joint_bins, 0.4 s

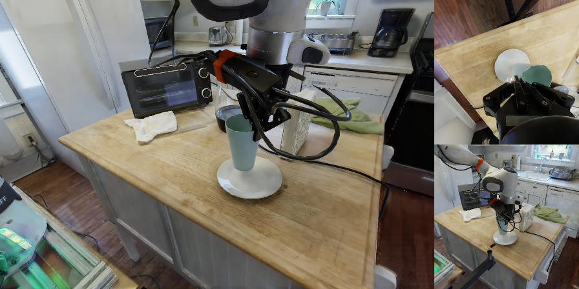R joints -14 16 -36 -115 19 124 -38, 405 -412 154, 7 12 -99, 37 92 14, 4. Camera 17 -559 398, 70 46 -55, 52 -85 -4

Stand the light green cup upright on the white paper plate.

125 133 128 135 129 124 125 0
